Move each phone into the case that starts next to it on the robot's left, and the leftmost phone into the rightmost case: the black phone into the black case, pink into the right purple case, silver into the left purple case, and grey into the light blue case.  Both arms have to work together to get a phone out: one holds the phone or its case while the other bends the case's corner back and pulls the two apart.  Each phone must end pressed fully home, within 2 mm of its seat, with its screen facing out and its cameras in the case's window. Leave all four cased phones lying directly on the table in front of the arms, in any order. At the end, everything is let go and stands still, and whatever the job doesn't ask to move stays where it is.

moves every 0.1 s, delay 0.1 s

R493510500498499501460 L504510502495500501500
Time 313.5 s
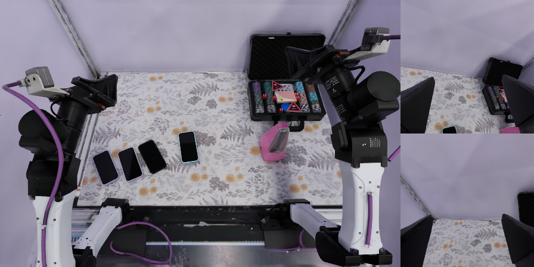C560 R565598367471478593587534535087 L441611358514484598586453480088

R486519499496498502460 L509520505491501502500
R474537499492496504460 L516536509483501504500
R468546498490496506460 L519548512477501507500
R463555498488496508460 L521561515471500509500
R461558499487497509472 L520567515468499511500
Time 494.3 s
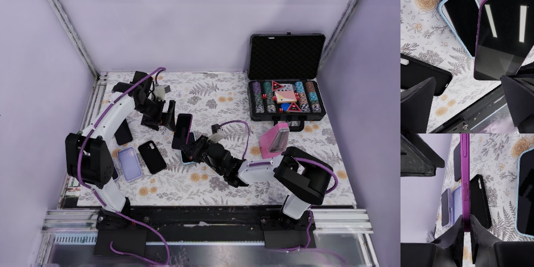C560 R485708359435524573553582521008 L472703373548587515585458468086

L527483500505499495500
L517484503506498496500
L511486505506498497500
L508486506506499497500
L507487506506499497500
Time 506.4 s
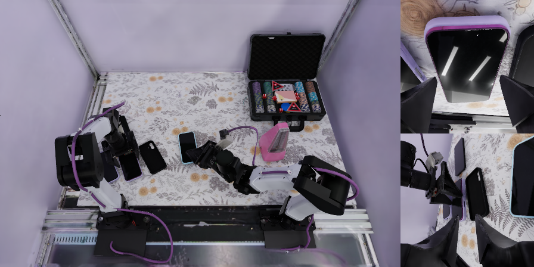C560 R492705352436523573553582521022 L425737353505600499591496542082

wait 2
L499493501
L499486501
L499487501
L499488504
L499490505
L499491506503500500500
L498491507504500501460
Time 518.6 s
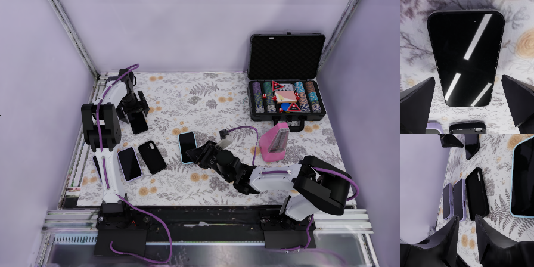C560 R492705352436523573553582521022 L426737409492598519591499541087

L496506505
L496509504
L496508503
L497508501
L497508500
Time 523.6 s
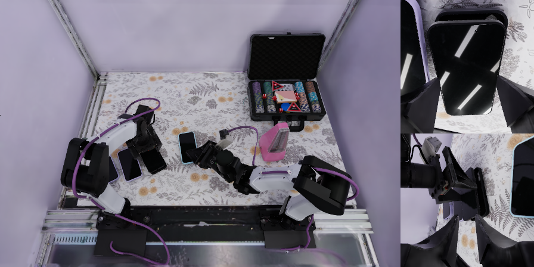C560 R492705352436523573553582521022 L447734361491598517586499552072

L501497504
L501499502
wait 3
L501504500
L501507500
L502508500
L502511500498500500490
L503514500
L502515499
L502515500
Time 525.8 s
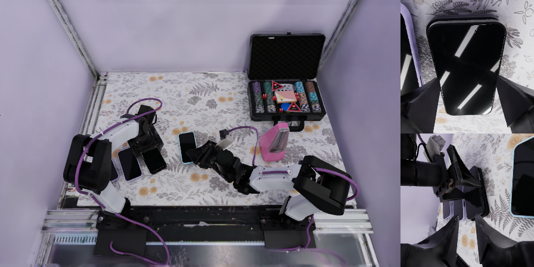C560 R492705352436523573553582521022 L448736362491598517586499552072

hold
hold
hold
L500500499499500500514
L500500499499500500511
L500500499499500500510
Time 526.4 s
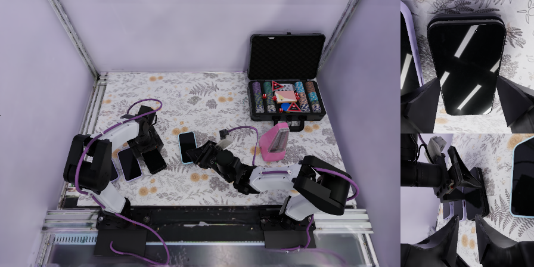C560 R492705352436523573553582521022 L448737362491598517586499552077

hold
hold
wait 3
L500493500
L500486500
L501486501
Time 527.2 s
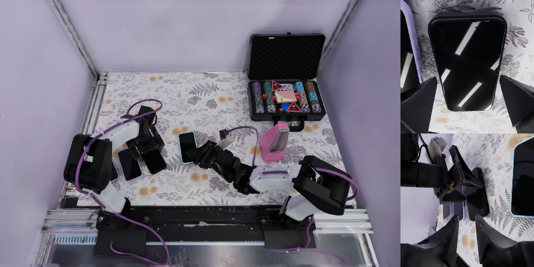C560 R492705352436523573553582521022 L448737360490598515586501552082

L501486504
L502488506503500499500
L502489507504500499500
L503489508504500499460
L503489508504500499460
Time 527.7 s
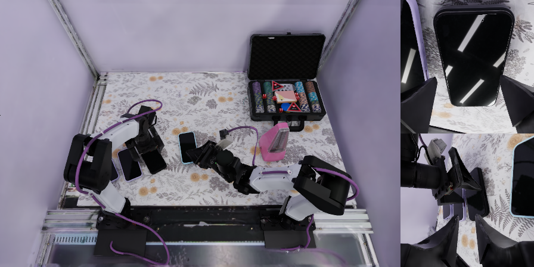C560 R492705352436523573553582521022 L447736359490599513586502552076

L502490508504500499471
L502492506504500499500
L501495503
L501497502
L500500501
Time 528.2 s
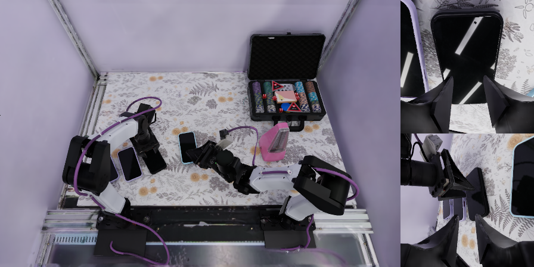C560 R492705352436523573553582521022 L448733362491598517586499552041

L500502500
L500503500
L500506500
L500509500
L500512500
L500514500
L500516498
L499518496
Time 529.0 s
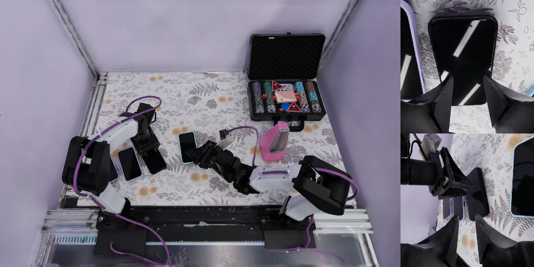C560 R492705352436523573553582521022 L448733363491598519586498552041

L498520493497500501500
L498521492496500501500
L498521491495500501500
L498521491495500501500
L498521490495500501500
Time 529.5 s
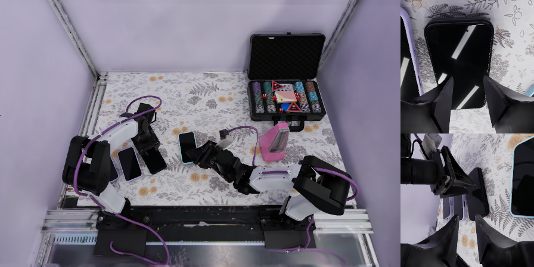C560 R492705352436523573553582521022 L449734364492598520586496552041

L497521490496500501500
L497520490496500501500
L497519490495500501500
L498517491495500501500
L498517491495500501500
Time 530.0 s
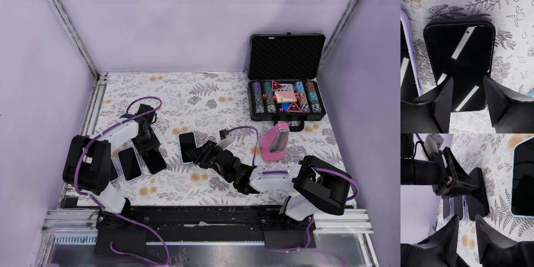C560 R492705352436523573553582521022 L449736364492598520586497552041

L498515491496500501500
L498511493497500501500
L498510493497500501500
L500500500500500500500
hold
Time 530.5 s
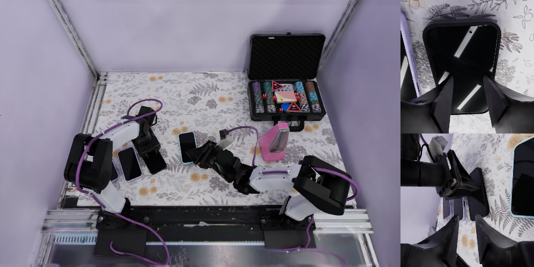C560 R492705352436523573553582521022 L448738363491598519586497552041

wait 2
R500500500500500500540 L500492500
R500500500500500500540 L500483500
R500500500500500500540 L500468500
R500500500500500500527 L500454500
R500500500500500500522 L501441504
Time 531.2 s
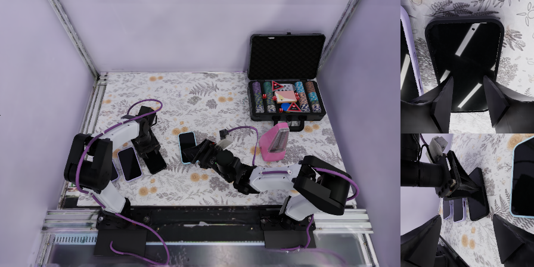C560 R492705352436523573553582521077 L448736361490598515586500552041

R500500500500500500510 L502434506504500499500
L501439503503500499500
L499447498
L499459495500500500540
L499465495501500500540
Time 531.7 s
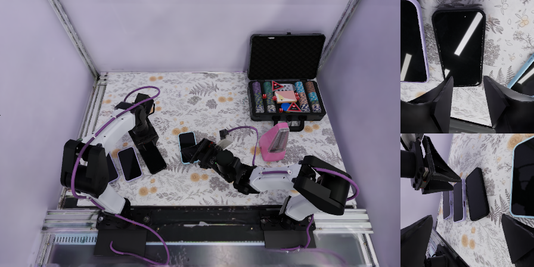C560 R492705352436523573553582521086 L449720364491598517586499552052

L499472497502500500535
L500475499503500499508
L500477502504500499505
L501477504505500499500
L501477505506500499500
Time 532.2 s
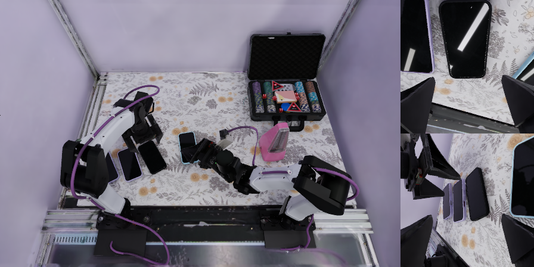C560 R492705352436523573553582521086 L448719362490599514586501552087

L501478505506500499500
L501480505505500499500
L500488502503500499500
L500496500
L499502498
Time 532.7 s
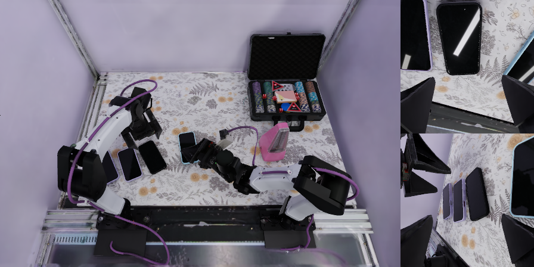C560 R492705352436523573553582521086 L449712364492598520585497552087

L499503499
L500503500
L500503500
L500503500
L500503500
L500503500
L500503500
L500503500
L500503500
L500503500
L500503500
L500503500
L500503500
L500503499
L500503499
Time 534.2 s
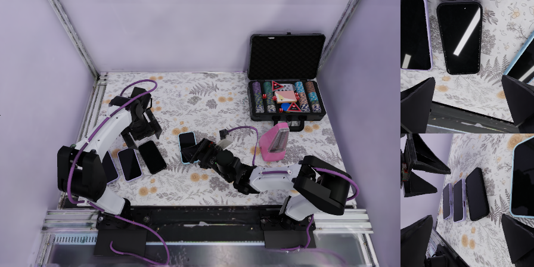C560 R492705352436523573553582521086 L449712364492598520585497552087

L499502499
hold
hold
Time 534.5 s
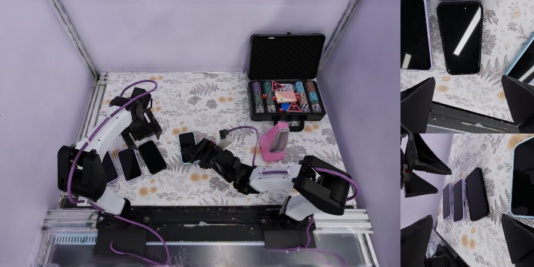C560 R492705352436523573553582521086 L449713364492598519586497552087

done
